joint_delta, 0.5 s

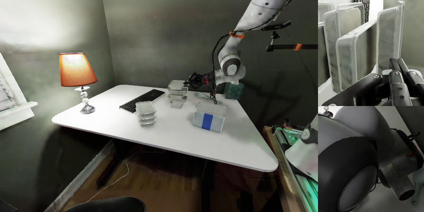R joints -35 23 -9 -129 114 116 -63, 563 -301 176, 93 22 -28, 27 6 96, 4. Camera 323 506 414, 43 -78 -45, -87 -48 0

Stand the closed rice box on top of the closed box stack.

R538442520498422536564496
